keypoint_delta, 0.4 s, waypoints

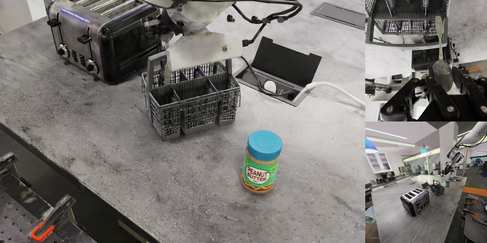R -31 399 737, -26 67 70, -94 0 -35, 37. Camera 699, 0 66 75, 100 0 0

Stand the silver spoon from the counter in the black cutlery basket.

R499596500463493493532492519
